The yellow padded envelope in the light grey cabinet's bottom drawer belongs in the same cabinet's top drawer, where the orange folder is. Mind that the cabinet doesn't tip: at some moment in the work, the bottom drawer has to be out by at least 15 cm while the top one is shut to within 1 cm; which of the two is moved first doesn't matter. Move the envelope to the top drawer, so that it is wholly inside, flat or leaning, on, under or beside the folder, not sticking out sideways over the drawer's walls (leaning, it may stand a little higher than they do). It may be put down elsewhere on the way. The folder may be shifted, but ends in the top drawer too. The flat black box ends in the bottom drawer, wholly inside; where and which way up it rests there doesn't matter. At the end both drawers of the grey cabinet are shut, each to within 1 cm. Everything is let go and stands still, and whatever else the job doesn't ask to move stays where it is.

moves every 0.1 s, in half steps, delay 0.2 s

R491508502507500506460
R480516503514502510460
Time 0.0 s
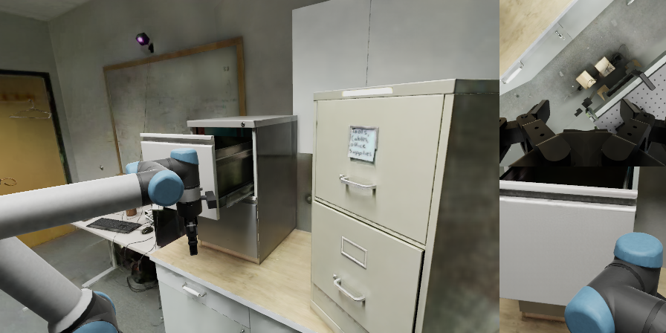C513 R451603434500600500526500403085

R472524504520502516460
R470528504522502517490
R467530507526502518460
R466532511530502519460
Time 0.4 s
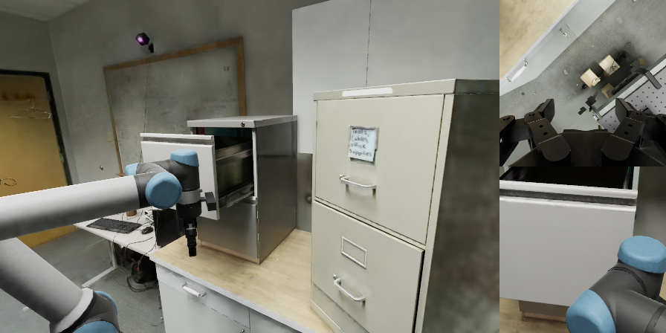C513 R449604434495600506525507404058

R463532514534502520460
R469526512526502516460
R470524516530502517463
R471522521533504516476
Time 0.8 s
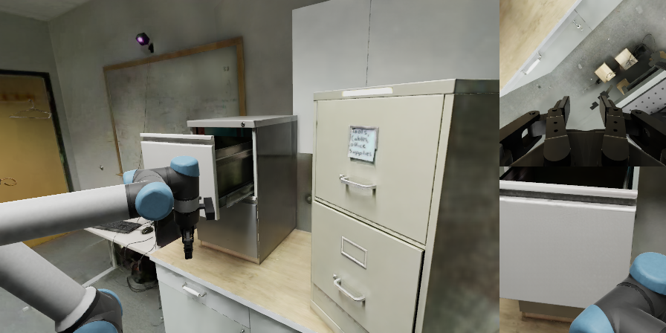C513 R445608436488598518524521405024

R472522523533504516491
R473520529540504514495
R473518536544504513500
R478514533540504512500
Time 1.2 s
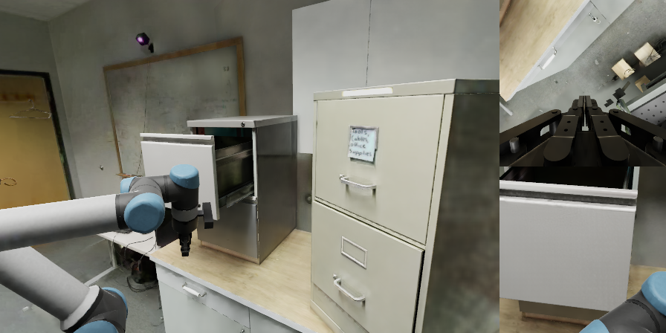C513 R442610438483593531521534408001

R480510538543504511500
R484506541545506509500
R487504536540506506499
R491500539544506505499
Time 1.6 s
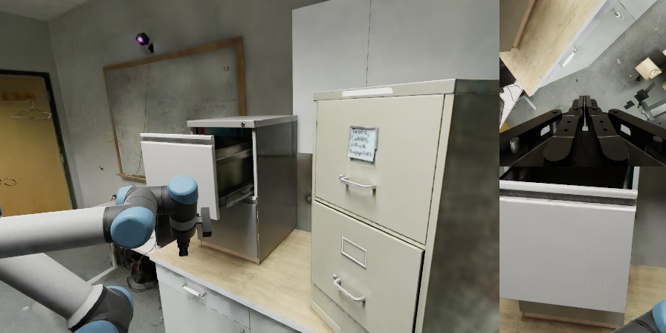C513 R440611443479586548518551416001

R494498542545506503499
R496496536541506502499
R499492539544506500499
R501488540544508499499
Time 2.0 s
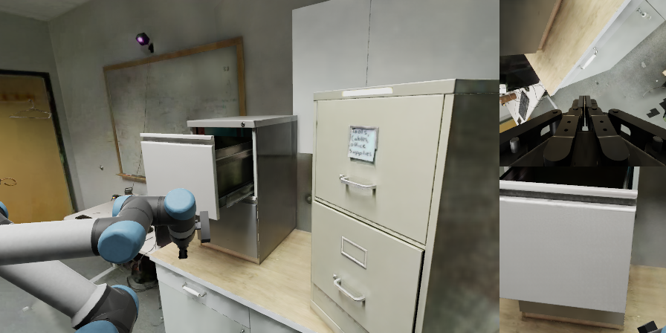C513 R439610448480575563515566426001

R502488536540506497499
R505480539545508497499
R509474540550508494499
R512466543557510492499
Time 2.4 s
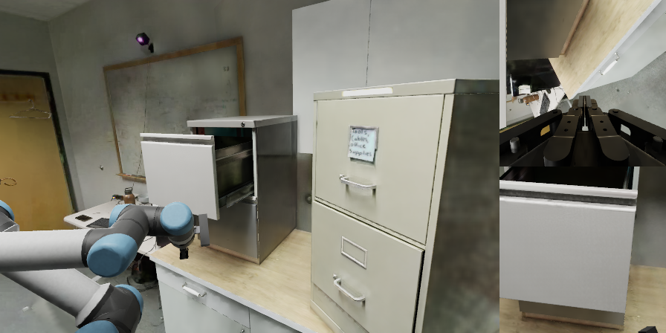C513 R439609452482564574514576437001

R514460544559510490499
R517454541562512489499
R518450539562512487499
R519444533563514485499
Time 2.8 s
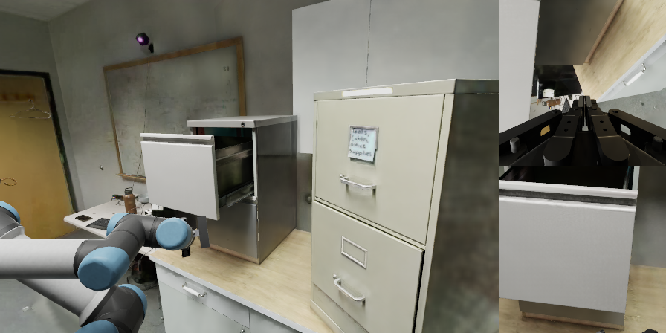C513 R441604458487544589515589458001

R519440528563514485499
R518436522563516485499
R516432517561516485499
R515428513561518485499
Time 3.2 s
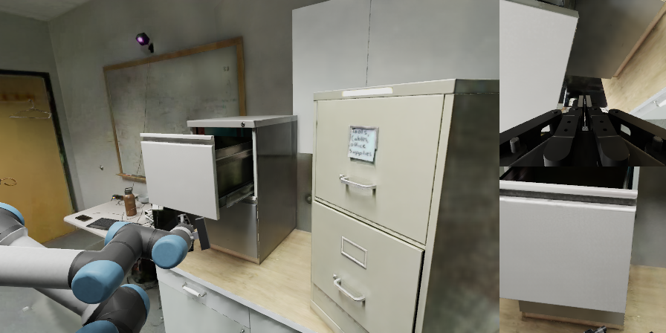C513 R443597462494520598520596481001

R514426508561518485499
R510424501562518487499
R507422498562518487499
R505422491562520489499
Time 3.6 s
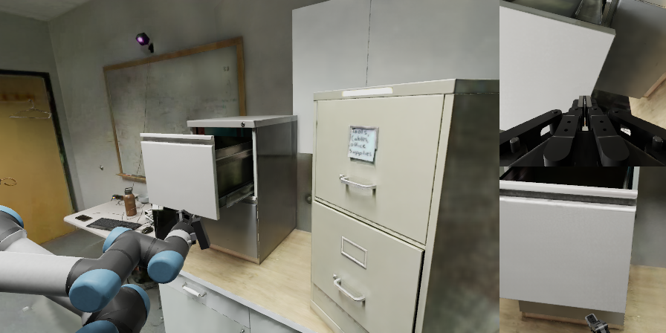C513 R445588463502495600526597504001

R501422488561522491499
R501426482560524495499
R502430480561524499499
R500440477557526504499
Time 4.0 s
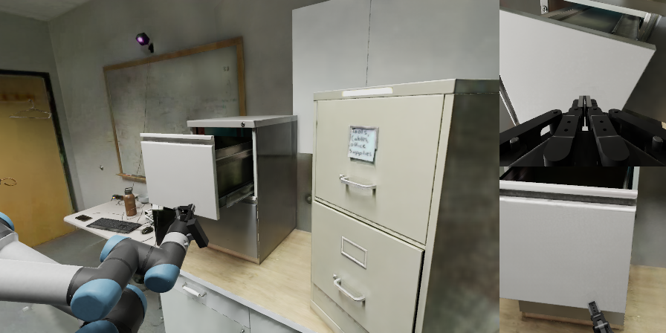C513 R445577463508469595532591527001

R500448477553526510499
R499464481545528516499
R499476483540528520499
R497494491531528524499
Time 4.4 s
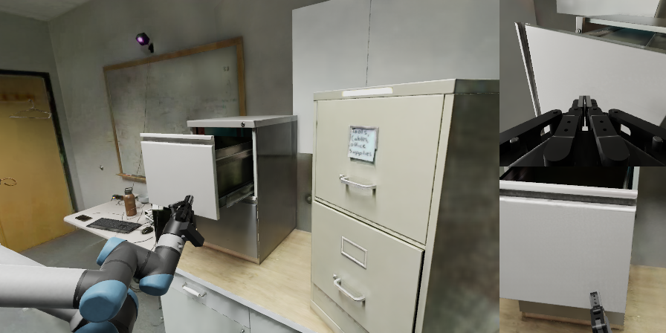C513 R445569460518447583535582545001

R494508498523528528499
R490522505515524527499
R486534511507522527499
R486538513501520525499
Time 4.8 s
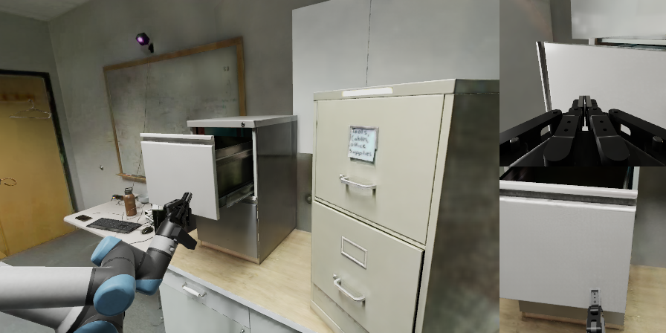C513 R444567459532439573533579552001

R483542514496516522499
R483542516492514519499
R481540515491512516499
R481538515490510514499
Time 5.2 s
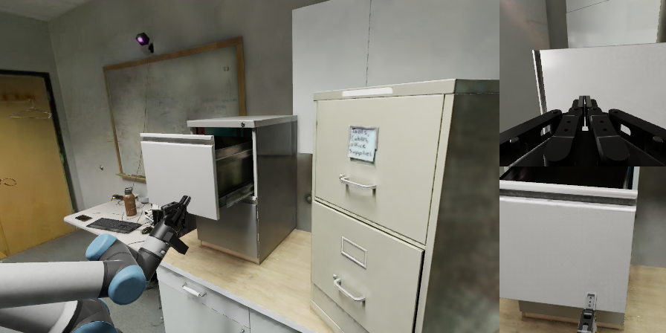C513 R443571460543442569529582550001

R481536513490508512499
R485530510491506510499
R487528509491506508499
R488526507492504506499
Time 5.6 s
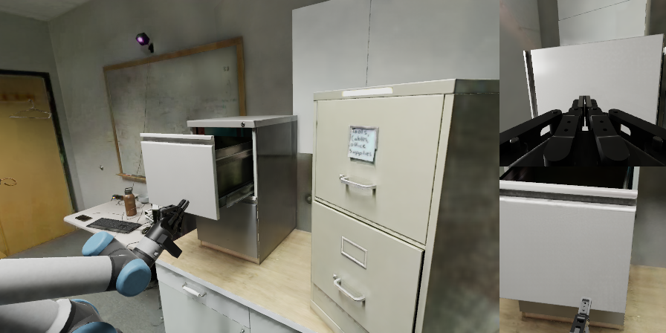C513 R440575462549447569526585546001

R488524507492504506499
R488522507493504504499
R488522505493504504499
R490520505493502504499
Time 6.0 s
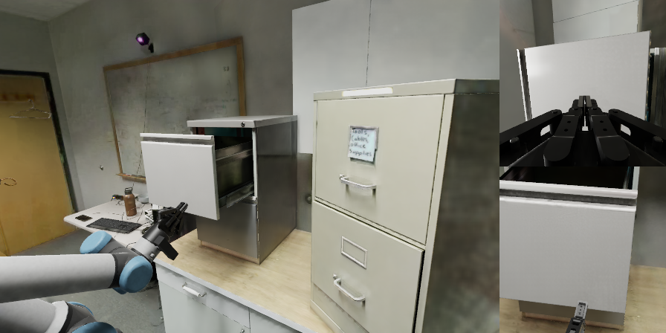C513 R439578463552450570525587543001

R490518505493502504499
R493516504494502505499
R493516504495502503499
R493514504
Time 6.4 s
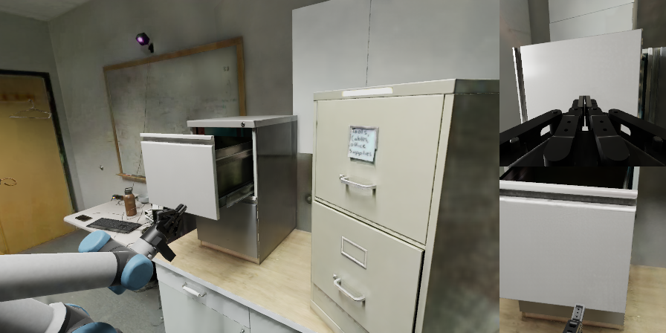C513 R438580463553453570524588541001

R493514502495502503499
R493512502
R495512503
R495512503
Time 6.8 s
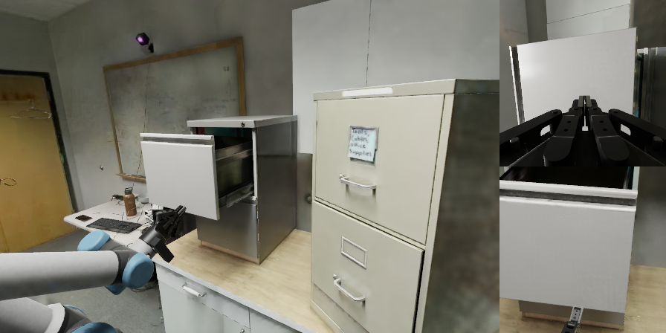C513 R437581464554454571524589539001

R495510503495502503499
R495510503
R495510503
R495510503
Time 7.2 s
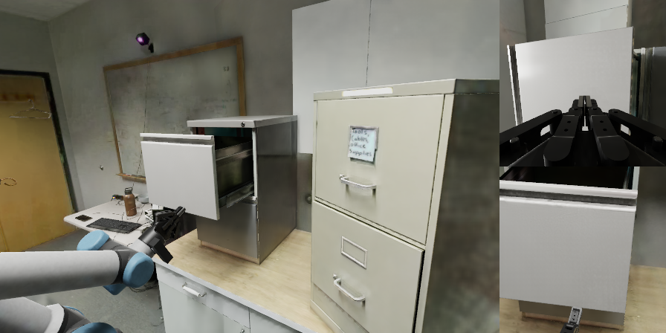C513 R436582464555455571523589538001

R495510503
R495510503497502503499
R495510503
R496510501
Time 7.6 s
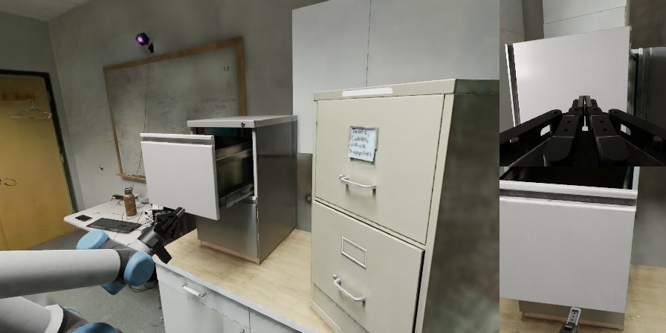C513 R436583464555456571523590537001

R498508501
R498506501
R498504501
R500504500
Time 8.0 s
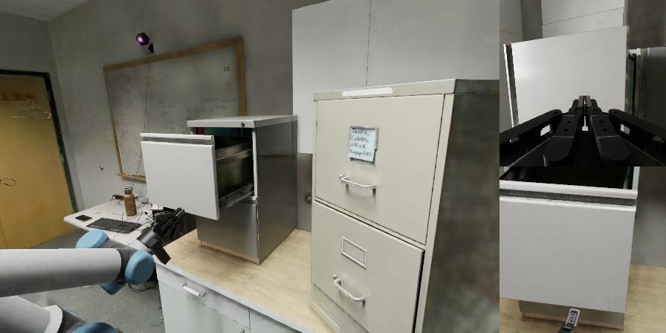C513 R436583464556457571522590537001

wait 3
R507502506
R511502512
R516502515
R522500519
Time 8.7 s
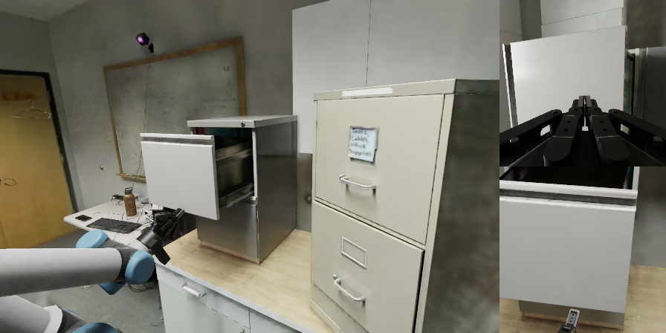C513 R436584465556458571522591536001

R523500521
R525500522
R524498524
R524498524
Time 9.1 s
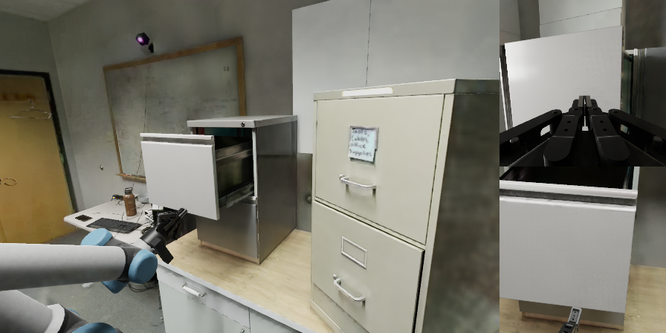C513 R438585467557458571522591536001

R524498524
R524498524
R522498519
R521498521
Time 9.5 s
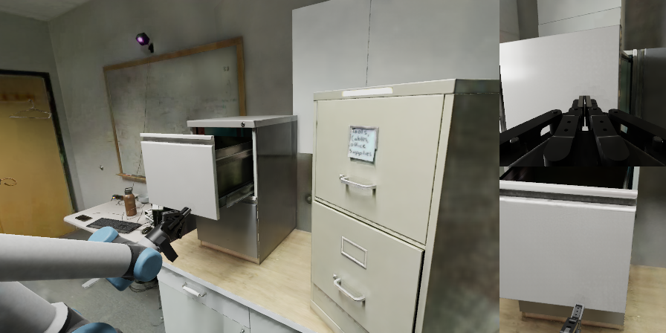C513 R441585470557458571522591536001

R518496522
R520496525
R520496525
R519496527
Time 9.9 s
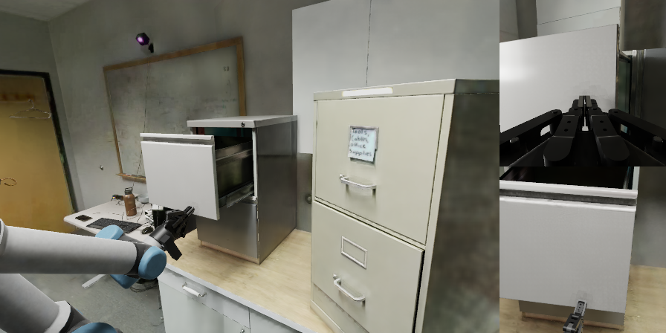C513 R443585472557458571522591536001

R519496527
R521496527
R521496527
R521496527
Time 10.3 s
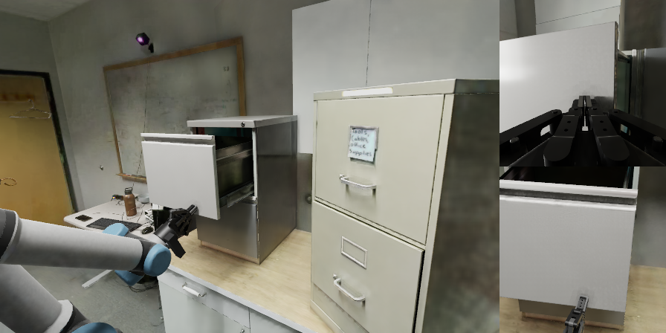C513 R445585475557458571522591536001

R521496527
R518496524
R518496524
R518496524
